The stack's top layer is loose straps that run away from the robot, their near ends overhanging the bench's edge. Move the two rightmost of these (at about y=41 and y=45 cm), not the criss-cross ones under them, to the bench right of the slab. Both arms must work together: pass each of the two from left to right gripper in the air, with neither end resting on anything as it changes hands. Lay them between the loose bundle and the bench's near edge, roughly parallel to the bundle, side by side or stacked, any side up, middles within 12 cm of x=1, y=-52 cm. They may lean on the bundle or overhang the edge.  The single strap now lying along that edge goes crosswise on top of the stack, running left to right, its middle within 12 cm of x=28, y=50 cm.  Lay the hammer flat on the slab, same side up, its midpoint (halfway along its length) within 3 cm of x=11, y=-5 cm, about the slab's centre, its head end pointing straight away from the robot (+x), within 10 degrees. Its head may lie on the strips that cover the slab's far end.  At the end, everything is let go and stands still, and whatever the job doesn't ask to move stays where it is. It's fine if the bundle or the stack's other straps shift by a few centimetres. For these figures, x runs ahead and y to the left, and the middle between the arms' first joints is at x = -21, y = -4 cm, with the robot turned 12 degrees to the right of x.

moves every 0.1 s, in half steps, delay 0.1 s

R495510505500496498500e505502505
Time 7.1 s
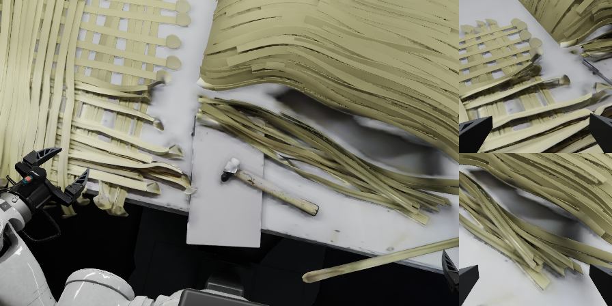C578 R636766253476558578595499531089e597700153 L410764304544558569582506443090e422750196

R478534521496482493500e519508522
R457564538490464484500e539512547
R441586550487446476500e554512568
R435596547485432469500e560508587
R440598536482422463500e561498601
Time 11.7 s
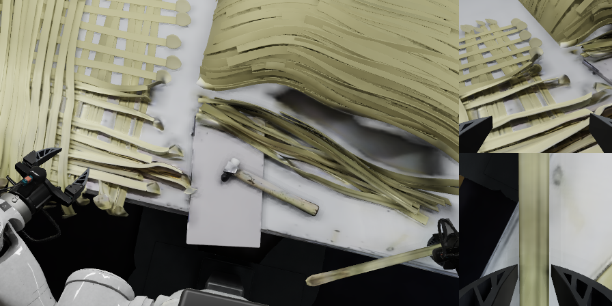C578 R636804250479597494476501597028e619689201 L410764304544558569582506443090e422750196

R497496503
hold
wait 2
R499496513502502500490e500494508
R497480550505504497490e501484524
R486456602510506492490e500470547
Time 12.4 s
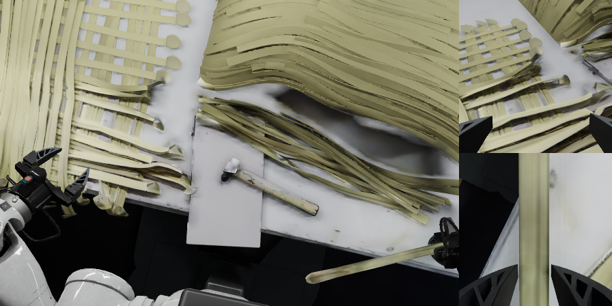C578 R636802252478598496478499597028e619689201 L410764304544558569582506443090e422750196

R466438645514508491490e497458568
R438426672515508493490e489450588
R403422683515508495490e480446603
R365424677512508497490e467446610
R330434656506508501490e454450615
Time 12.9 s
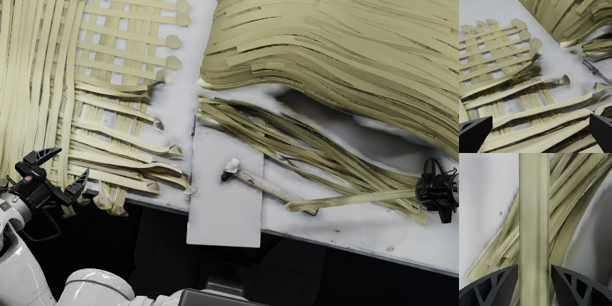C578 R621785291485598510489488599028e616678220 L410764304544558569582506443090e422750196

R300446624501504504490e443456613
R286462586493502506490e434464607
R288476549489502506490e429474598
R303488515485500505490e430482583
R332496492484498503490e437488567
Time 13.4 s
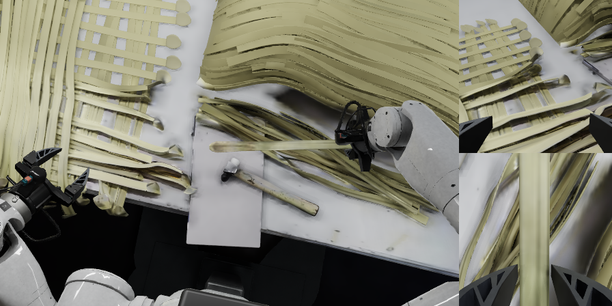C578 R571774315481598508497492600028e602669245 L410764304544558569582506443090e422750196

R373500481486496501490e449494548
R423500484492498500490e468496530
R466500493e486498511
R491502498
R496502501
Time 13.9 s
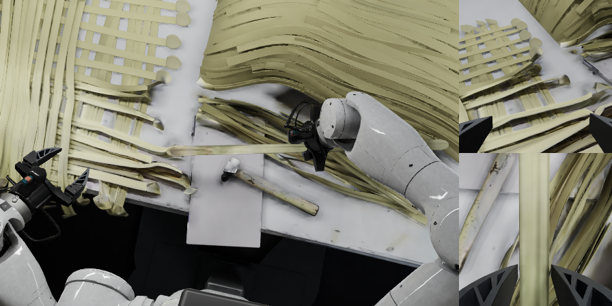C578 R549774313481598500497500600028e592667255 L410764304544558569582506443090e422750196

hold
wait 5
R497502507e495502505
R490508527501500496490e480510521
R474518551504502491490e458520540
R452528570506502489490e436532555
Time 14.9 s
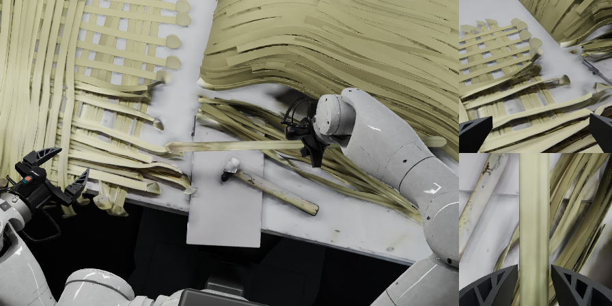C578 R548775317483598500498499600028e588669258 L410764304544558569582506443090e422750196

R426536580508504488490e418546563
R399540580508504490490e403558562
R372542569507504496490e391566555
R354544553506506501490e387570543
R346542534505506503490e386570529
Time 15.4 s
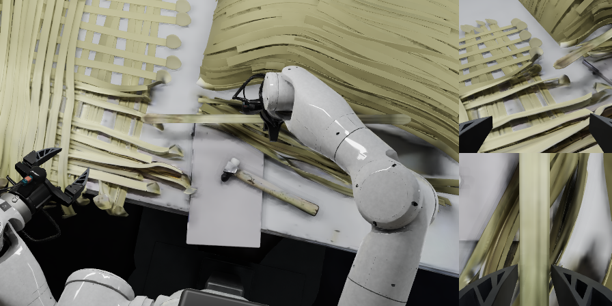C578 R524785336491599508503493600027e567682272 L410764304544558569582506443090e422750196

R350536517501506506490e393566516
R365530503500508508490e409556506
R396522494499506506482e432542499
R437512493e460524496
R475504497e485508499
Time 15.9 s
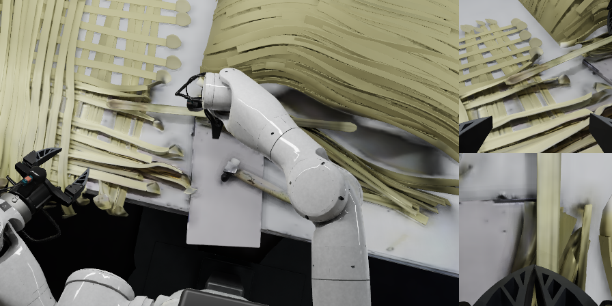C578 R493793338487599509509492599000e544696276 L410764304544558569582506443090e422750196

hold
hold
hold
hold
hold
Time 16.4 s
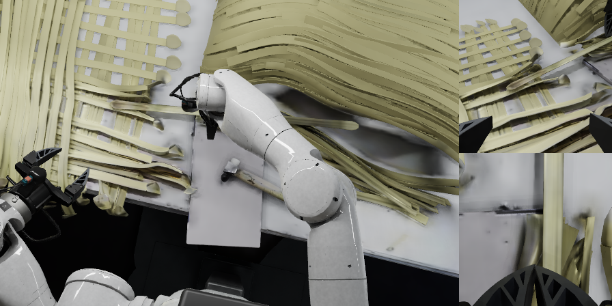C578 R491793338487599509509492599000e543697275 L410764304544558569582506443090e422750196

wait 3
R502500500e508498500
R505502497502500502500e515492501
R510504492503498505500e527484502
R520504487503496505500e537476502
R528508479503496505500e543472501
R534510470504498507500e551468499
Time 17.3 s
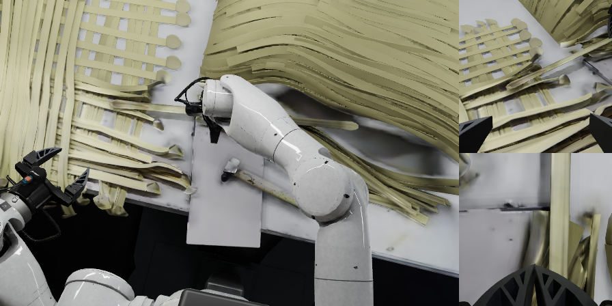C578 R492794336483598511508490599000e548694276 L410764304544558569582506443090e422750196

R542510460502502508500e558464495
R548510448500506508500e560460493
R550510438498510509500e561458489
R554510431496514509500e562458484
R555506424496518511500e563458480
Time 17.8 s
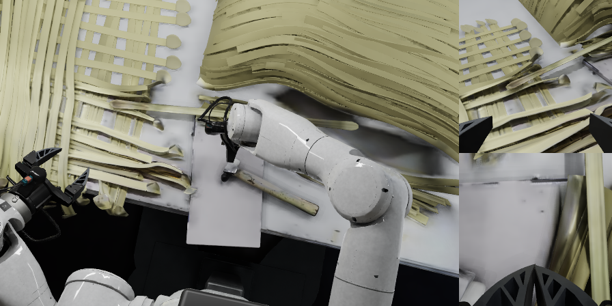C578 R502797323475596513514490599000e562684274 L410764304544558569582506443090e422750196

R556502420494520510500e562458476
R554500418492522508500e556462473
R547496424493524508500e550466475
R542494429495524505500e543470474
R534494439495520505500e536476478
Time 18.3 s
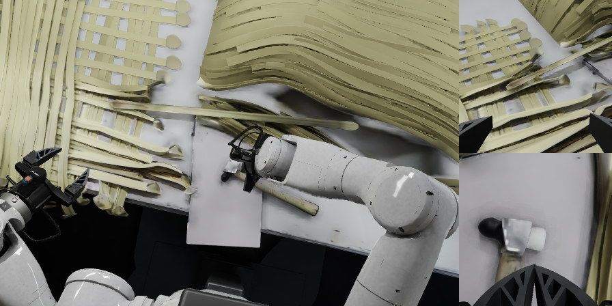C578 R514797304470594514534497594000e575676268 L410764304544558569582506443090e422750196

R525494454495514503500e527484482
R517496474498508500500e516490488
R506496490e507496494
hold
hold
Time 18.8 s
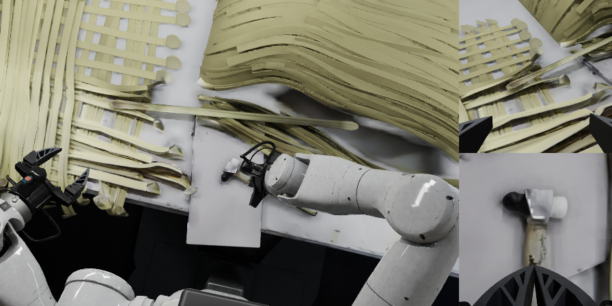C578 R518796296469594515542500591000e580673265 L410764304544558569582506443090e422750196

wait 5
R495510505500502500540
R492522508500502500540
R491518504498500500540
R491516504500498500521
R487522507500500502508
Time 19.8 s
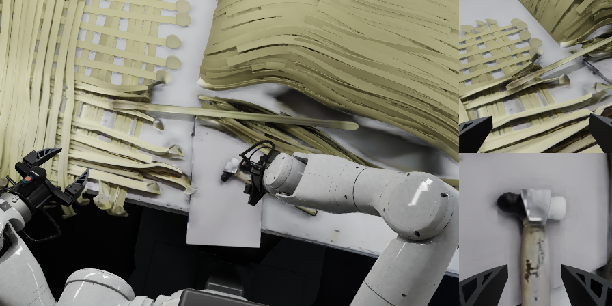C578 R518799297470594515544500590047e579675266 L410764304544558569582506443090e422750196

R491518504
R493518504
R489524506
R490518502
R494516501
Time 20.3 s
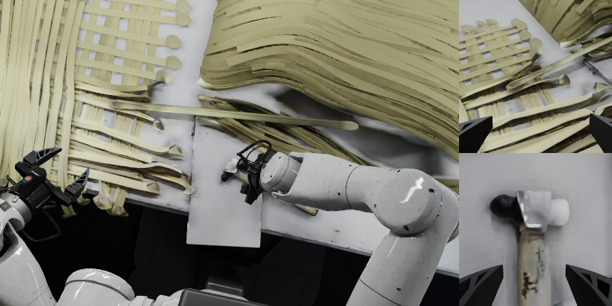C578 R516804299469594515544500590051e577679268 L410764304544558569582506443090e422750196

R497520503
R498520500
R500516500
R500516498
R500514498
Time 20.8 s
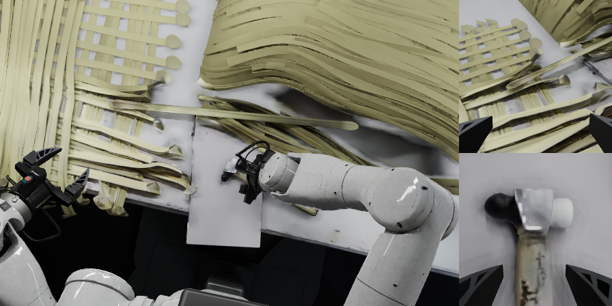C578 R515807299469594515544500590051e576682269 L410764304544558569582506443090e422750196

R500510498
R500506500500500498460
R500504500500500498460
R500504500500498500462
R500502500500498500470
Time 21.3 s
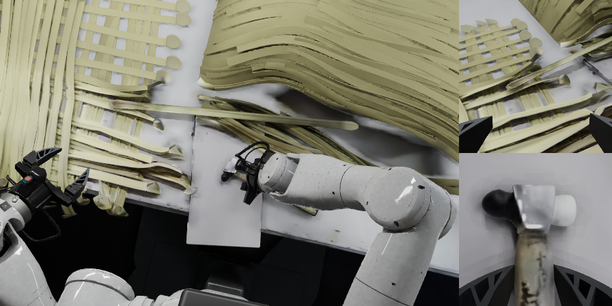C578 R515809299469594515544500590031e576683270 L410764304544558569582506443090e422750196

R500502500500500500470
R500502498500500500470
R500492498500500498490
R500480498499500496490
R498470500497500495490
R495466505499498496490
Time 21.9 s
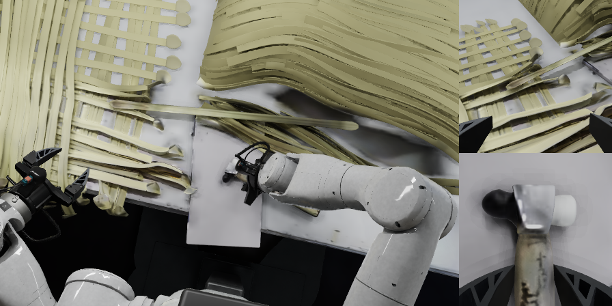C578 R516807298472595514544500590031e576681269 L410764304544558569582506443090e422750196

R493466504499498496490
R494466501
R492478502
R496490501
R498496500
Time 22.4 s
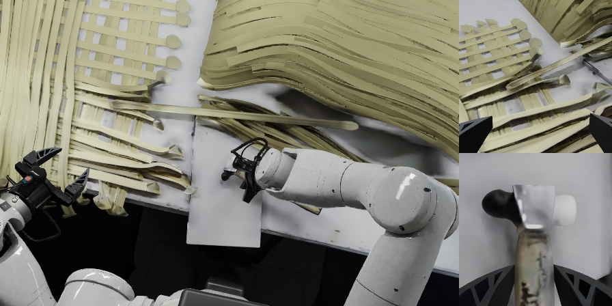C578 R516801299474596513544500590031e575677269 L410764304544558569582506443090e422750196

R498496502
R498496502
R498496502
R498496502
R498496502
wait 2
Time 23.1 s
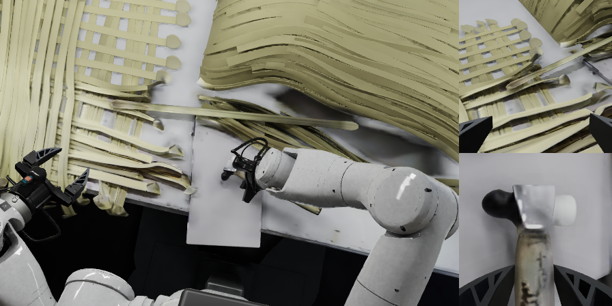C578 R515801299474596513544500590031e575676269 L410764304544558569582506443090e422750196

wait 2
R496500501500502500490e496500501
R484498510501508504490e493502504
R467494519504514507490e489504505
R455490530508522510490e485508507
R448490532509528512490e481510508
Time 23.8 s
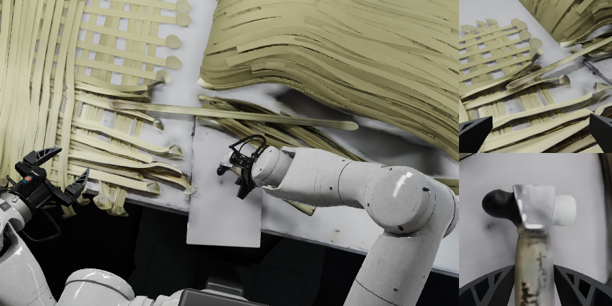C578 R511799302472594517552500586031e573677269 L410764304544558569582506443090e422750196

R447490536507534515490e480512511
R449488538507542513490e478514511
R459490538505546511490e476514511
R463492529502548510490e474516510
R478498523499552504490e472516510
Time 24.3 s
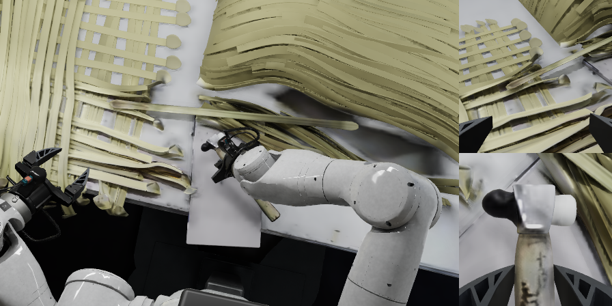C578 R500796312471590534580503560031e568679272 L410764304544558569582506443090e422750196

R486502509496552501490e472516510
R494504499494550499490e473516508
R498508484489546496490e475514508
R505510476489544494490e477514507
R506508470489538494490e479512505
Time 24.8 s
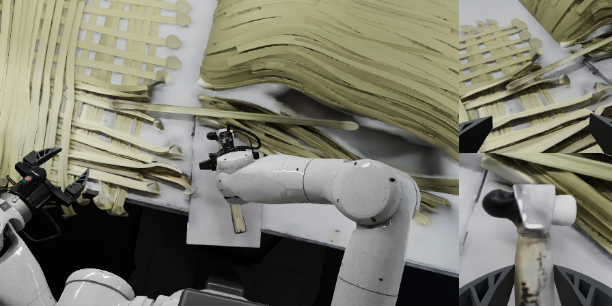C578 R499797312488592538598504520031e563683274 L410764304544558569582506443090e422750196

R505508468488530492490e482510504
R503506475490520494490e486510503
R498504484493512497490e492506502
R499502494e496502501
hold
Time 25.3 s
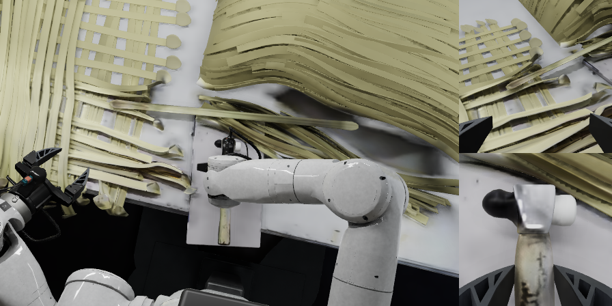C578 R501798306502595531600500495031e559685275 L410764304544558569582506443090e422750196

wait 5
L501498504e498500500
L504496518503500497500e491500506
L510490537507500494500e482498512
L516488552508502492500e474498520
L521486565510502490500e467496526
